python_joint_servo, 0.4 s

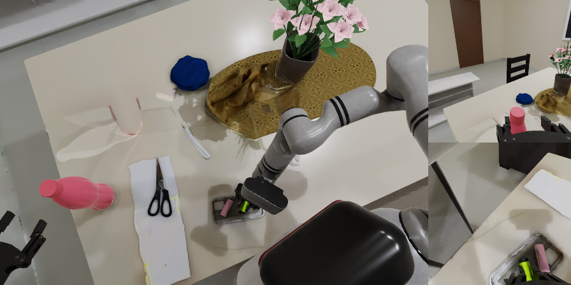R joints 46 88 -150 -99 -98 -52 126, 167 -24 48, -22 45 -87, 90 44 0, 18. L joints -4 -73 52 66 67 95 -110, 371 353 336, 62 -69 -37, -75 -66 0, 58. Camera 192 62 873, 20 -14 -97, -57 -82 0
right.servo_j([0.803, 1.541, -2.617, -1.728, -1.717, -0.912, 2.201])
right.gripper.move(0.018)
left.servo_j([-0.072, -1.278, 0.908, 1.149, 1.170, 1.652, -1.928])
left.gripper.move(0.058)

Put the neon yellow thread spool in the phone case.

right.servo_j([0.786, 1.569, -2.634, -1.686, -1.729, -0.895, 2.170])
right.gripper.move(0.003)
